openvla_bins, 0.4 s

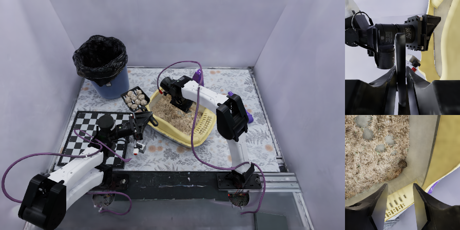R 95 -44 949, 23 14 96, 53 -85 -1, 38. L -96 4 785, 95 -24 21, -6 52 85, 12. Camera 887, 2 -54 -84

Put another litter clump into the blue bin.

136 135 144 123 143 113 110 128 128 128 128 128 128 0
